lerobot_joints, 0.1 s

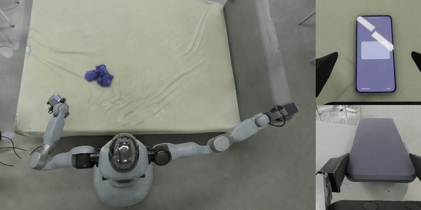R joints -127 -8 96 17 92 -20 7, 272 -1153 517, 28 -91 -31, -96 -29 0, 79. L joints 65 -35 -22 -98 -97 27 -60, 454 544 82, 43 38 -82, 66 -75 0, 98. Camera -7 1 1723, 26 -17 -95, -4 -98 17
{"right_j1.pos": -126.9, "right_j2.pos": -7.7, "right_j3.pos": 96.4, "right_j4.pos": 17.2, "right_j5.pos": 92.4, "right_j6.pos": -20.3, "right_j7.pos": 6.6, "right_grip.pos": 80, "left_j1.pos": 65.1, "left_j2.pos": -34.6, "left_j3.pos": -22.0, "left_j4.pos": -97.9, "left_j5.pos": -96.7, "left_j6.pos": 26.7, "left_j7.pos": -60.4, "left_grip.pos": 100}

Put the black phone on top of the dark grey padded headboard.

{"right_j1.pos": -128.1, "right_j2.pos": -7.2, "right_j3.pos": 96.4, "right_j4.pos": 17.5, "right_j5.pos": 93.5, "right_j6.pos": -19.8, "right_j7.pos": 6.9, "right_grip.pos": 57, "left_j1.pos": 65.1, "left_j2.pos": -34.6, "left_j3.pos": -22.0, "left_j4.pos": -97.9, "left_j5.pos": -96.7, "left_j6.pos": 26.7, "left_j7.pos": -60.4, "left_grip.pos": 100}
